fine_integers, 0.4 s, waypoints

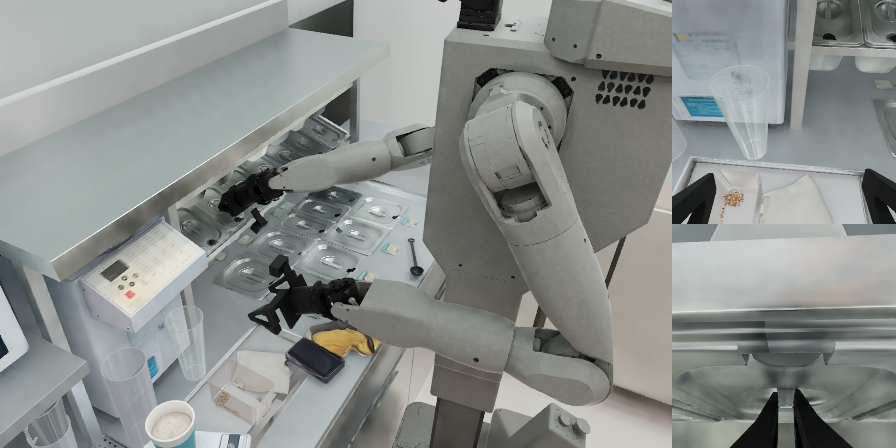R 728 -80 231, 80 -13 -58, 16 99 1, 10. L 439 234 236, 92 -4 -39, -4 -100 1, 89. Camera -34 1020 1061, 30 -77 -56, -93 -36 0
72798,-8045,23093,1829,21836,-852,952,43942,23355,23628,25976,-480,17183,8921

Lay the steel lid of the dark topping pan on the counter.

70959,-8209,24056,1834,21915,-867,0,43943,23355,23628,25969,-480,17194,8917
